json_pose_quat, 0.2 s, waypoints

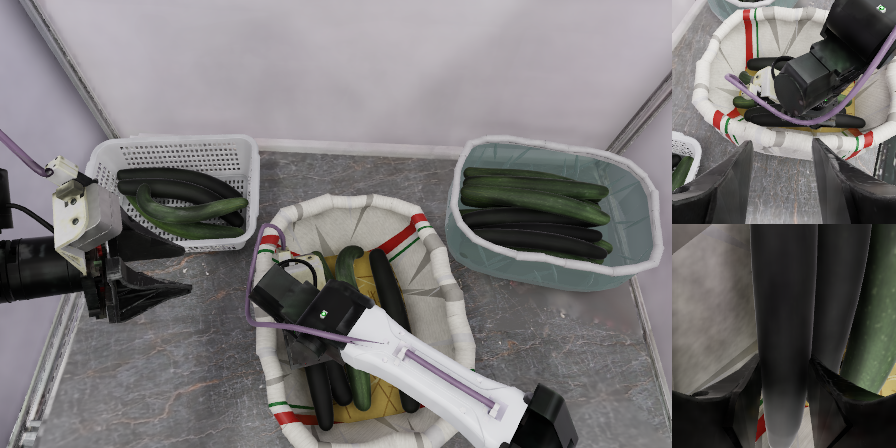R 256 53 132, 25 14 -96, 27 -96 -7, 31. L 280 191 414, 30 -90 -31, -95 -32 2, 44. Camera 70 20 888, 49 -1 -87, 0 -100 1
{"right": {"position": [0.256, 0.053, 0.132], "rotation": [0.055, -0.981, -0.131, -0.136], "gripper": 0.031}, "left": {"position": [0.280, 0.191, 0.414], "rotation": [0.348, 0.661, -0.470, 0.471], "gripper": 0.044}}

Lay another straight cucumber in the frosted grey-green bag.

{"right": {"position": [0.261, 0.046, 0.204], "rotation": [0.058, -0.981, -0.131, -0.132], "gripper": 0.016}, "left": {"rotation": [0.350, 0.663, -0.468, 0.469]}}
